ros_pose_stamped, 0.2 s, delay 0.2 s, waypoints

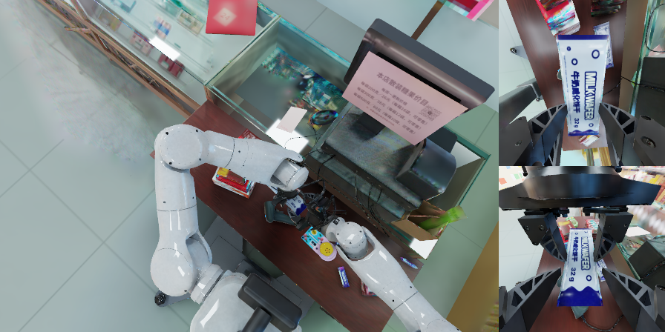R 362 54 230, 14 78 -62, 99 -17 1, 70. L 366 90 230, 0 -18 -98, 99 -17 3, 55. Camera 111 84 1276, 24 18 -95, 60 -80 0
right_pose: {position: {x: 0.3622, y: 0.0537, z: 0.2302}, orientation: {x: -0.686, y: -0.581, z: -0.337, w: 0.280}}
right_gripper: {position: 0.0697}
left_pose: {position: {x: 0.3665, y: 0.0898, z: 0.2303}, orientation: {x: 0.762, y: 0.642, z: -0.058, w: 0.069}}
left_gripper: {position: 0.0553}

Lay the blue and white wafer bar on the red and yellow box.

right_pose: {position: {x: 0.3599, y: 0.0534, z: 0.2302}, orientation: {x: -0.686, y: -0.581, z: -0.337, w: 0.280}}
right_gripper: {position: 0.0551}
left_pose: {position: {x: 0.3663, y: 0.0901, z: 0.2295}, orientation: {x: 0.761, y: 0.642, z: -0.058, w: 0.070}}
left_gripper: {position: 0.0453}
